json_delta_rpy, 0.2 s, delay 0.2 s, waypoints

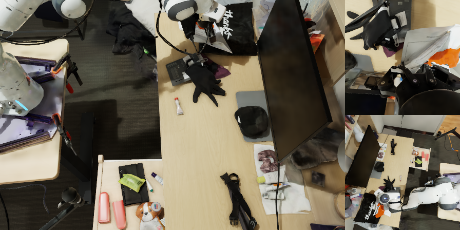R 801 204 138, 30 5 -95, -16 99 0, 53. Camera 524 -660 1140, 6 44 -90, 99 -10 1

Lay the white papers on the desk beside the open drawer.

{"arm": {"position": {"x": -29.1, "y": -87.5, "z": 40.0}, "rotation": {"roll": -0.3, "pitch": 2.2, "yaw": -8.1}, "grip": 0.14}}
